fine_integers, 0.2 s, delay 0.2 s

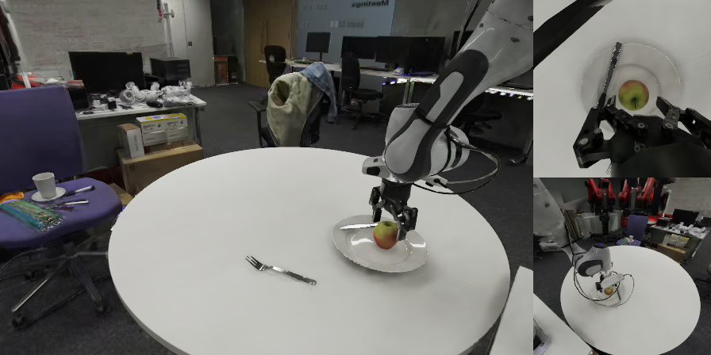R 443 -168 63, 0 0 -100, -92 40 0, 87. Camera 179 568 566, 63 -64 -43, -72 -70 0
44310,-16774,6269,-17145,26290,-47,8721

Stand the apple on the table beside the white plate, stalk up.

44701,-17267,4727,-17085,26379,-64,8742
